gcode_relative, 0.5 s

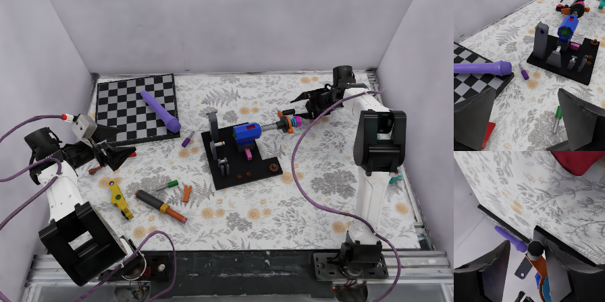R 524 -207 79, 43 50 -75, -79 -20 -58, 41. L 299 323 235, 65 -75 -9, -76 -66 1, 79. Camera -181 24 963, 51 2 -86, 0 -100 -2

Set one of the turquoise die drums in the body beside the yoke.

T1 G91 G1 X3.8 Y-13.5 Z4.2 A0.0 B0.0 C0.0 S41.8
T2 G91 G1 X0.0 Y0.0 Z0.0 A0.0 B0.0 C0.0 S78.8
